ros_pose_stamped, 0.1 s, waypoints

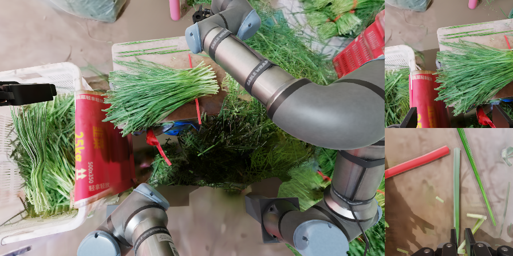R 744 -68 41, 0 0 -100, 97 -23 0, 14. L 372 353 433, 49 0 -87, -1 -100 -1, 87. Camera 222 60 738, 22 -3 -98, -3 -100 2
right_pose: {position: {x: 0.7439, y: -0.0683, z: 0.0411}, orientation: {x: -0.786, y: -0.619, z: -0.001, w: 0.001}}
right_gripper: {position: 0.0144}
left_pose: {position: {x: 0.3718, y: 0.3529, z: 0.4332}, orientation: {x: -0.967, y: 0.007, z: -0.254, w: 0.003}}
left_gripper: {position: 0.0873}

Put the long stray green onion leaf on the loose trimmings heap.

right_pose: {position: {x: 0.7433, y: -0.0685, z: 0.0384}, orientation: {x: -0.785, y: -0.619, z: 0.000, w: 0.001}}
right_gripper: {position: 0.0143}
